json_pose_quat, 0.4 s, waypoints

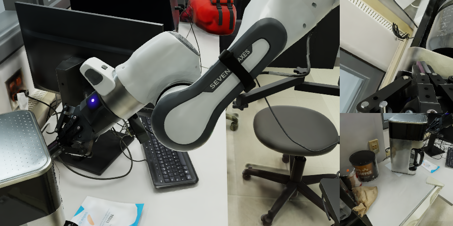R 825 -82 270, 75 19 -63, -50 78 -37, 0. Camera 540 460 711, 8 -85 -53, -100 -9 0
{"arm": {"position": [0.825, -0.082, 0.270], "rotation": [0.426, -0.328, 0.841, -0.056], "gripper": 0.000}}

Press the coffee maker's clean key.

{"arm": {"position": [0.830, -0.080, 0.267], "rotation": [0.417, -0.328, 0.846, -0.058]}}
